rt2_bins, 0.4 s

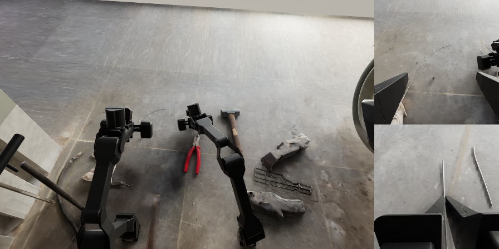R 572 -9 14, 63 14 -76, 22 -98 0, 0. L 357 241 288, 78 0 -62, -1 -100 -1, 85. Camera -119 5 973, 57 2 -82, 3 -100 0

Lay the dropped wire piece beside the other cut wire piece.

0 140 119 145 127 129 136 255 128 128 128 128 128 128 2
